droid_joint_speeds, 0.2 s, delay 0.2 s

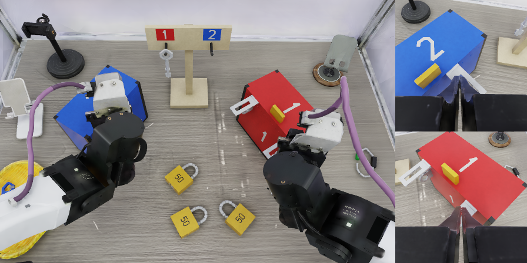R joints 50 56 37 -13 59 30, 267 -194 200, 94 -21 -28, -23 -97 -2, 0. L joints -43 77 43 9 -52 -20, 344 154 184, 94 19 -27, 20 -98 -1, 0. Camera 5 0 720, 48 -2 -88, -1 -100 2

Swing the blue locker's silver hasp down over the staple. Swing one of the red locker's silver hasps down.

[0.01, 0.02, 0.06, -0.09, 0.01, 0.06, 1.00, 0.00, 0.00, 0.00, 0.00, 0.00, 0.00, 1.00]
